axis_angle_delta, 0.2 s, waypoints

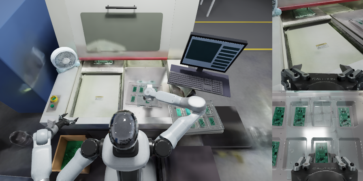R 512 -173 29, 34 -3 -94, -10 -100 -1, 38. L 297 457 148, 76 -28 -59, -36 -93 -3, 101. Camera -192 -49 1239, 56 -1 -83, 0 -100 1

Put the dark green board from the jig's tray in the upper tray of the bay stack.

right position: 0.0 0.0 -0.4; rotation: -0.51 0.35 0.79 0.1; gripper: 3.9
